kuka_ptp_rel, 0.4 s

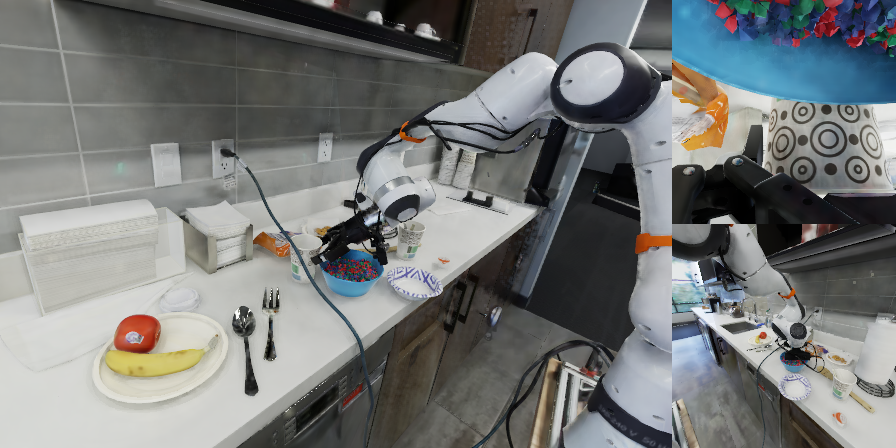R joints -24 27 20 -115 93 155 -131, 692 -8 83, 62 46 -63, -59 81 0, 88. Camera 189 635 535, 52 -75 -40, -79 -60 11

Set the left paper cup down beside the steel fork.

PTP_REL {A1 0.85, A2 1.83, A3 0.04, A4 1.55, A5 0.72, A6 0.75, A7 -0.76}
GRIP(86.8)
